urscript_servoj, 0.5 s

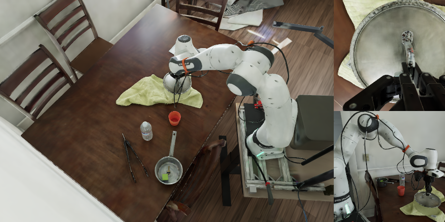R joints -19 31 -23 -108 23 137 2, 494 -405 122, 5 4 -100, 85 53 6, 12. Camera 502 484 1363, 3 -46 -89, -100 -7 0
servoj([-0.3317, 0.5456, -0.3941, -1.8922, 0.4074, 2.3884, 0.0399])
rq_move(220)

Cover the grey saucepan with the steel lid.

servoj([-0.3019, 0.4993, -0.4023, -1.9401, 0.3907, 2.3933, 0.0665])
rq_move(255)
